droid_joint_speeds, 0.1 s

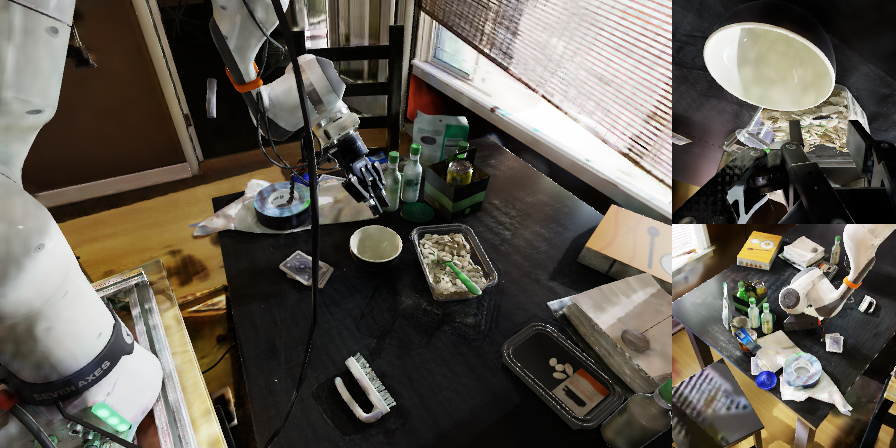R joints 21 35 5 -111 -55 121 123, 569 112 123, 17 -66 -73, 86 46 -21, 37. Camera 163 -396 631, 38 66 -65, 85 -52 -2

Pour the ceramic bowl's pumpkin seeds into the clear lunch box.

done
